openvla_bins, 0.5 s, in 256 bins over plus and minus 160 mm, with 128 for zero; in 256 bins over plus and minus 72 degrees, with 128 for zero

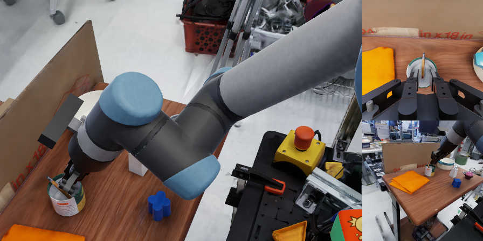R -200 101 814, -48 46 75, 31 -70 64, 18. Camera 764, 0 -67 -74

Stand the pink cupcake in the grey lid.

218 76 156 120 147 111 151
